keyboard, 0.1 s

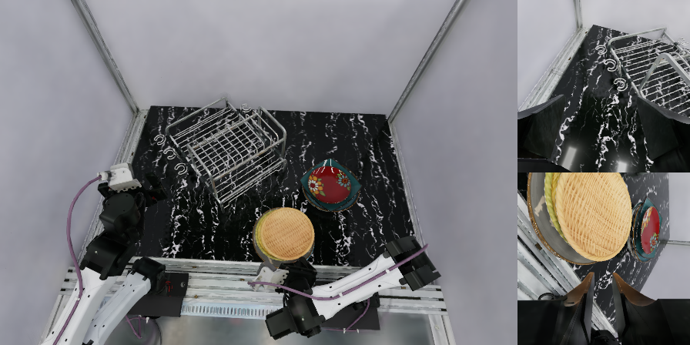R 125 851 196, -15 56 82, 35 -75 57, 18. L -328 703 389, -21 16 96, 97 -8 22, 87. Camera 994, 1 86 51, 100 -1 0

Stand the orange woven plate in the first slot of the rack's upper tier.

R> d2 f5 s3 i1 q2 l3 x1
